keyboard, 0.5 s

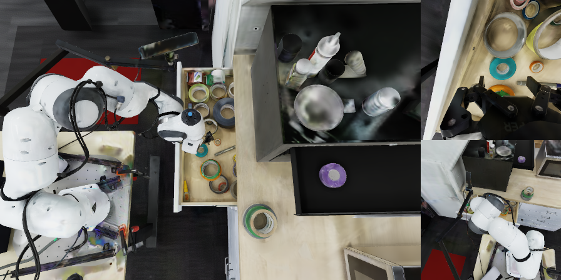R -52 1171 233, 6 99 -13, 90 1 44, 84. Camera 1091, 0 97 22, 100 0 0

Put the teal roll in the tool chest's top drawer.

> d1 f1 s3 e2
